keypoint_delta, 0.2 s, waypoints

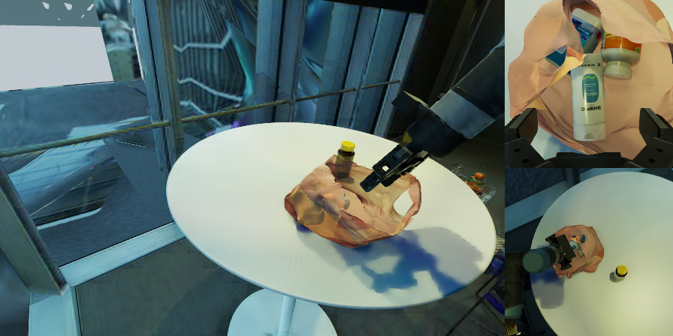R 251 264 408, -45 88 16, 75 27 60, 85. Camera 393, 1 50 87, 100 -2 0

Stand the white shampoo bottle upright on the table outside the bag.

R501527499505493523459485491
